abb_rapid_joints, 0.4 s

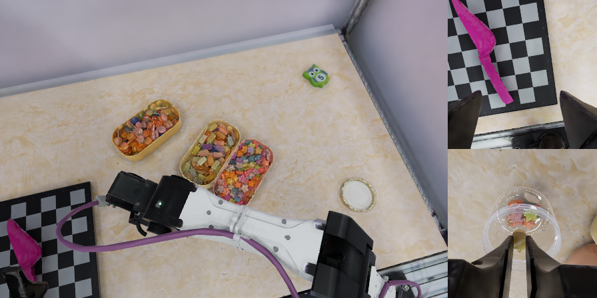R joints 55 127 112 -57 1 0, 271 83 70, 16 24 -96, 82 -57 0, 13. L joints 25 51 59 -64 21 27, 200 349 197, 62 -11 -78, -16 -99 1, 85. Camera 152 0 740, 36 -10 -93, -24 -97 1
T_ROB_R: MoveAbsJ [55.3,127.4,111.9,-57.1,1.2,-0.4], vmax, fine, tool0;
T_ROB_R: g_MoveTo 12.9;
T_ROB_L: MoveAbsJ [24.9,51.2,58.8,-63.5,20.9,27.3], vmax, fine, tool0;
T_ROB_L: g_MoveTo 85.1;

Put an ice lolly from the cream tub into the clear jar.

T_ROB_R: MoveAbsJ [54.9,127.7,109.4,-53.2,0.6,-0.6], vmax, fine, tool0;
T_ROB_R: g_MoveTo 0.0;
T_ROB_L: g_MoveTo 85.7;
